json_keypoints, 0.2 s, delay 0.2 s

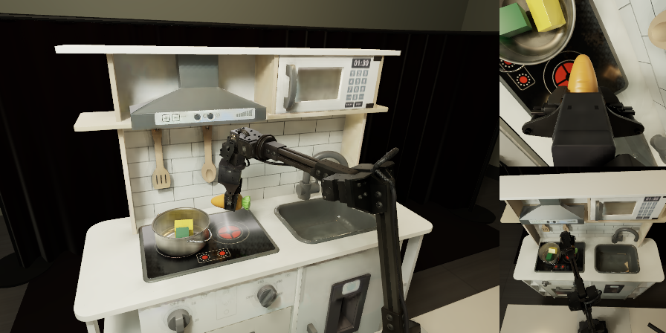R 386 95 85, 22 1 -97, 83 -53 18, 37. Camera -183 323 416, 84 -40 -38, -42 -91 2
{"arm": {"points": [359.3, 93.2, 202.4, 362.5, 110.0, 80.3, 409.4, 79.7, 90.6]}}

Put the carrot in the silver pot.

{"arm": {"points": [355.9, 156.9, 213.6, 380.1, 160.1, 95.7, 398.3, 153.7, 101.0]}}
